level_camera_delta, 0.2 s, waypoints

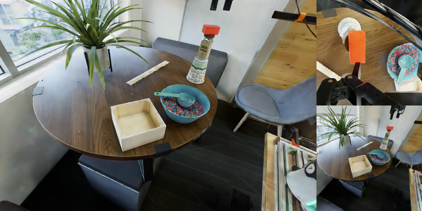R 221 96 611, 2 98 -20, 15 -20 -97, 86. Camera 401, 7 67 73, 99 -10 0

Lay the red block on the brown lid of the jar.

R494481465499502498501
